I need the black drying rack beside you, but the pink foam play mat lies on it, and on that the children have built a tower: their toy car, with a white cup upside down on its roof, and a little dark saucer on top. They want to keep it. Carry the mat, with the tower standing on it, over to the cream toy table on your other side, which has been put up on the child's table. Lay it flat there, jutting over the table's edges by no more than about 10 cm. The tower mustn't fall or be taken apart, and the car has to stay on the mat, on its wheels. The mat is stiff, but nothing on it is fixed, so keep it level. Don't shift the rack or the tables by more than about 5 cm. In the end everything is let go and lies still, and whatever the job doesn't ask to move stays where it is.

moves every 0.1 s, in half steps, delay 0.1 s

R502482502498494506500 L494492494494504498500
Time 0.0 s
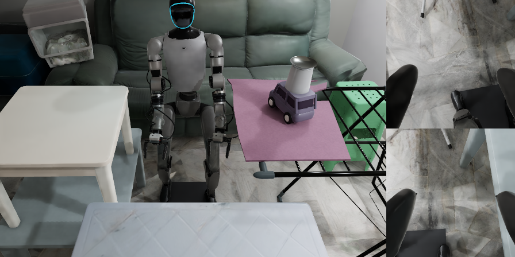C538 R460765519490568427400494508078e463696581 L538760518494578438403509521078e537688575

R506464504496488510500 L488484488490508494500
R510428496490480518500 L482472480482514488500
R516404484486474524500 L478464472478516486500
R514414488488476522500 L480466472480516488500
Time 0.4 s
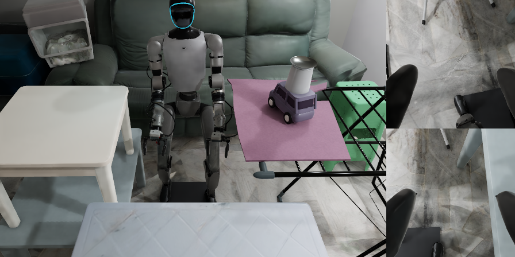C538 R460758521490566426401486501078e463699591 L536757516494573432404515525078e537690578

R514416490488476522493 L480464472478516486494
R514416498486474524493 L478464474476516484494
R510426500488478522500 L480466476478514486500
R512422500486476524500 L480462474478516484500
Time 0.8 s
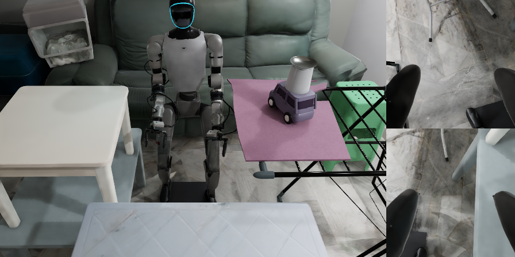C538 R462745521494560420404474488072e461700599 L533752512493565425409526531072e536691580

R510418502486474526500 L480460474478516480500
R510430504488478522500 L482466478480514484500
R510424504486478524495 L482460476480514480500
R508418508484476528495 L480454474478516476500
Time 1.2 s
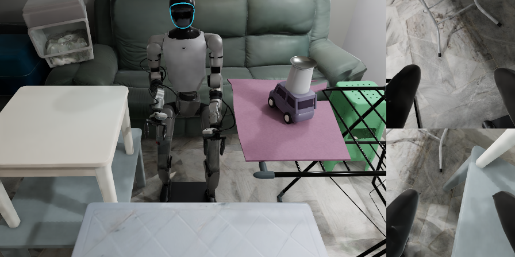C538 R464733522498554416410462477070e457699604 L531747508493557418415539535072e536692582

R506408510480470534495 L484442470476514468494
R508406510480470532500 L486440472476512466494
R506412510480470532500 L494438474483504462495
R502416512478472532500 L496436476487500460500
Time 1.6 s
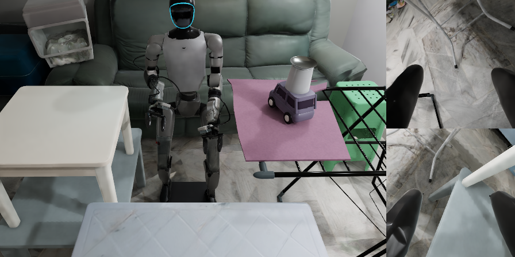C538 R465719523506545411425443467066e450698606 L529737503497548412427559535066e535692583

R500420510478474534495 L506440480489494458500
R498422508476474534495 L508446484491494458500
R498448506482484522494e470486506 L506466490494494472500e494498494
R496450506482484522500 L508466488492494470500
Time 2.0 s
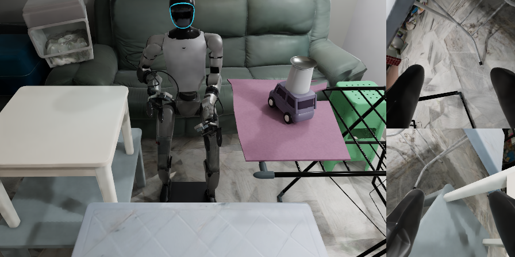C538 R465707525513536407443426464060e442694607 L531729500510543410441575529065e534692582

R496444504480482524500 L510464488492494466500
R492432506474476532500 L518456488491492458494
R492432506472474532500 L518454488491492458494
R490430506470474532495 L520450488491494458494
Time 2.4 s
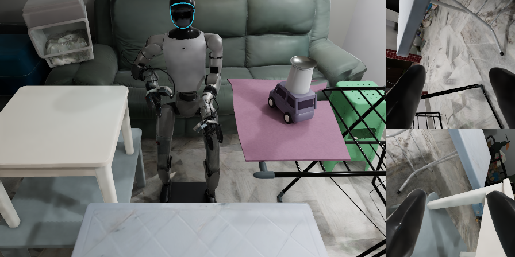C538 R465700526520529406457417465058e436691608 L533724499521538410455586526061e533691581

R490428506470474532495 L522450488491494458500
R490430508470474528495 L524446492491492458500
R490432510470472526500 L526440492489492456500
R488430512468470522500 L530426502489490458500
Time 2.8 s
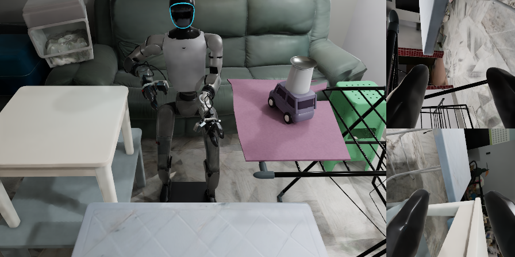C538 R464689528533518407482405475052e427681610 L536716497533526409478596520057e533691579

R488428514468468522500e470442520 L534412512485488460500
R484438520472472516495e480448524 L530414526482486472494
R484446524474476510495 L522430536482486482494
R484458522478480508500 L516444536484486490500
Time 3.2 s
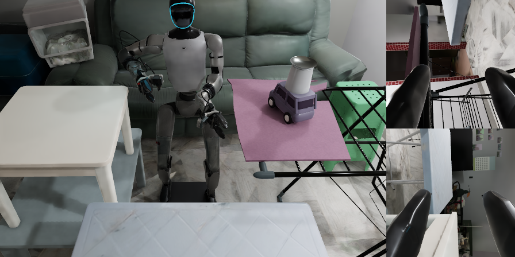C538 R462681532548509413495401486048e422672614 L541704501542514410494599512052e535691580

R486464518482484506500 L514452530486488492500
R488472512486490504500 L512464522490492494500
R488476510490492504500 L510470518492494494500
R488480508490494504500 L508474516492494496500
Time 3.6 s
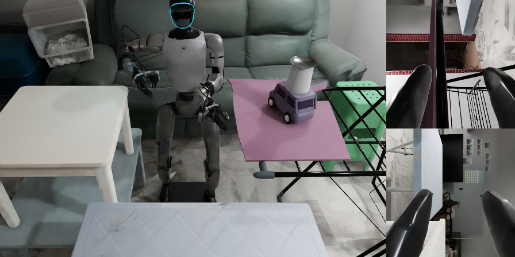C538 R461678535555504416497400493048e421668616 L543699505547508412497600507052e536692583

R488482508492494504500 L508476516492494496500
R488484508492496502500 L510478514492494496500
R488486508492496502500 L508480514494494496500
R490486508492496502500 L508480514494494496500
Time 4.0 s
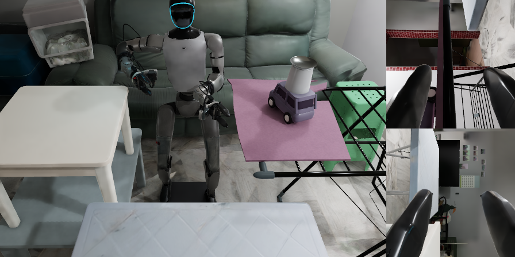C538 R461676537558502418498400496048e421667617 L543696507549505413498600505052e536692583

R490486506494496504500 L508480514494496496500
R490490504494498504500 L506484508494496498500
R490492500 L504488504
R492494498 L504492502
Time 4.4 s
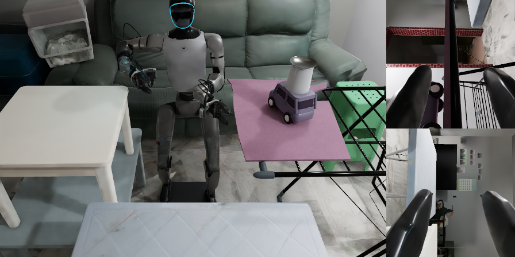C538 R460675538560500420498400498048e421666618 L544695509551503414499600503052e537692584

R492494498 L504492502
R492494498 L504492502
R494494498 L504492502
R494496498 L502496500
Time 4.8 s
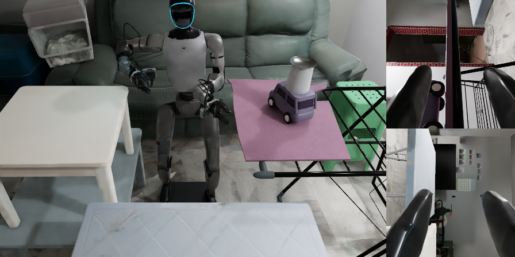C538 R460675538560500420499400499048e421666618 L545694509552502415500600502052e537692584

R496498498
hold
hold
hold
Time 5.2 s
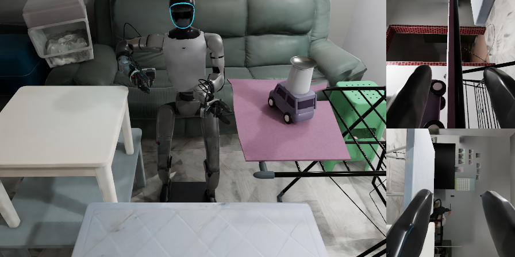C538 R459674538560500420499400500048e421665618 L545694509552501415500600501052e537692584

L508500510502498500494
L516498520502496500494
L525496538500488500493
L537494550498482500500
L543494559498476500494
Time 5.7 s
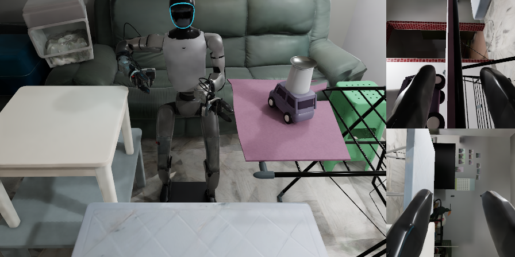C538 R459674538560500420500400500048e421665618 L549694514557502418499600502043e538693587

L547492561498474500500e491510542
L543494559500474500494e481510542
L543492553500474498500
Re500500500 L524490526498486496500e502502510
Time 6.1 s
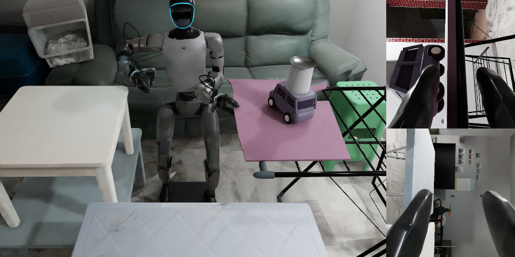C538 R459674538560500420500400500048e421665618 L557693524569502428500600502036e537694593

L518494522498488498500
L516502524500488502500
Re500500500 L512502520500490502500e504500502
L512502518500490500500
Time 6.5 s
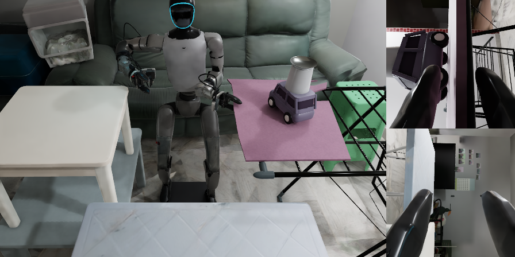C538 R459674538560500420500400500048e421665618 L560692528574501433499600501036e537694593

L510502518502490500500
L512504518502490500500
L514502520502490498500
Re500500500 L512504514502492500500e502500502
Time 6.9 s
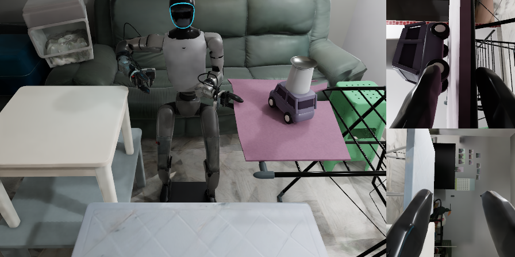C538 R459674538560500420500400500048e421665618 L561692530577501437500600501036e537694593

L508504512502494500500
L508504512502492500492
L510504516502490500492
L512504516500490500500
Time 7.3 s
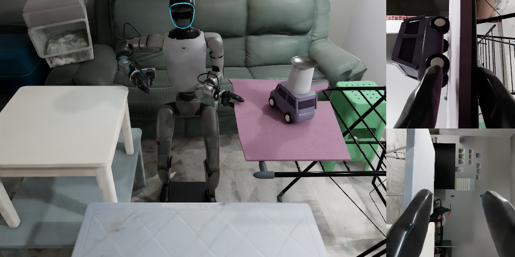C538 R459674538560500420500400500048e421665618 L562692532580501440500600501028e537694593

L508502512500494500472
L506504508502496500472
L502506504502498500485
L502504504502498500493
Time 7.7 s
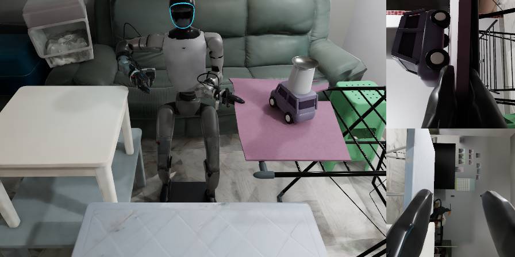C538 R459674538560500420500400500048e421665618 L563692533581500442500600501008e536694593

L502504504502498500493
L502504504502498500493
L502504504
L502504504
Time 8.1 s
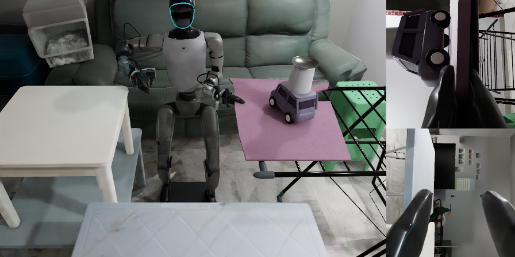C538 R459674538560500420500400500048e421665618 L563692532581500442501600502008e536694593

L502504504
L502504504
L502504504
L502504502
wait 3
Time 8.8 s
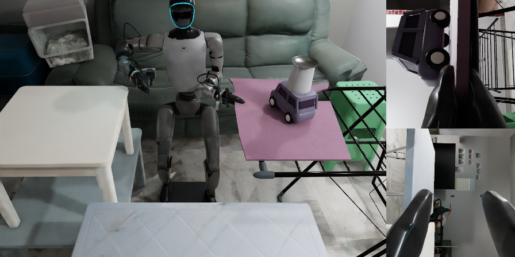C538 R459674538560500420500400500048e421665618 L563692533582500442501600502008e536694594

hold
L500500500
L500498500498500500493
L500492500496500498493
L500490498496502496493
L498484492496502494493
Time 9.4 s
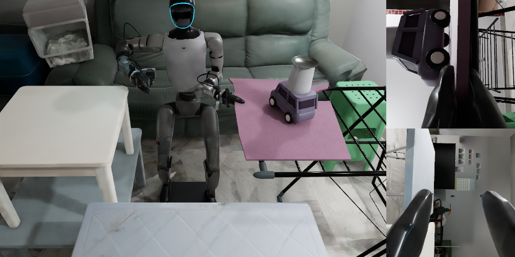C538 R459674538560500420500400500048e421665618 L563692533582500442501600501008e536694593

L498480486494502494493
L500474478494504494493
L502468474492506492493
L504464468492506492493
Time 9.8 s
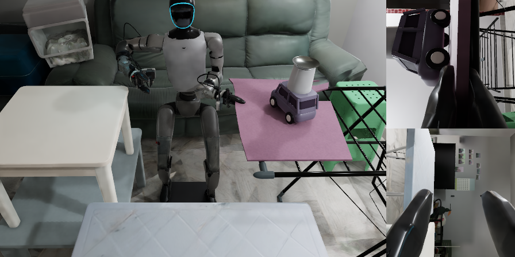C538 R459674538560500420500400500048e421665618 L564691532582500443500600501008e536694592

L502460464492508492493e492498488
L500460466492508492493e486500492
L500458468492508490493
L498460468492510490493
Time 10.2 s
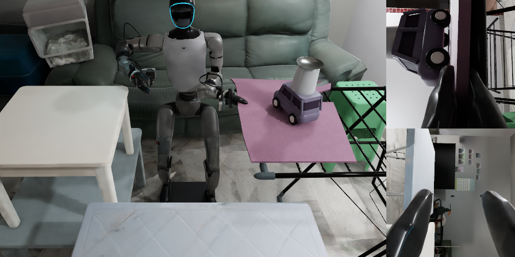C538 R459674538560500420500400500048e421665618 L566690529582502443499600502008e536694591

L494462474492508490493
L492464476492508488493
L492464478490508488493
L492464480490508488493
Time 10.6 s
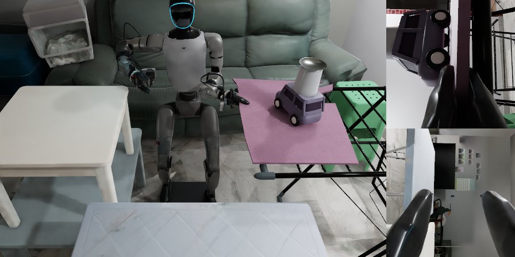C538 R459674538560500420500400500048e421665618 L567690527582502443499600502008e536694590

L492466482490508488493e494500498
L490464482490508488493e494500498
L490464484490508488493
L488464484490508488493
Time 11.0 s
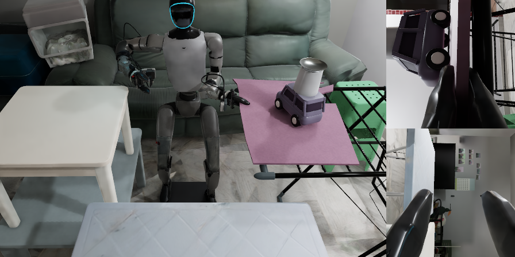C538 R459674538560500420500400500048e421665618 L568690527582502443499600502008e535694590

L488464486490508488493
L490466488492506490493
L492470492492504490493
L498476498492500490493
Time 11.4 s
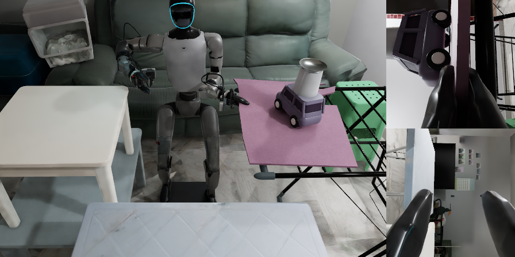C538 R459674538560500420500400500048e421665618 L566687525580500440501600501008e535694590

L500486500494500494493
L502494500
hold
L502504500
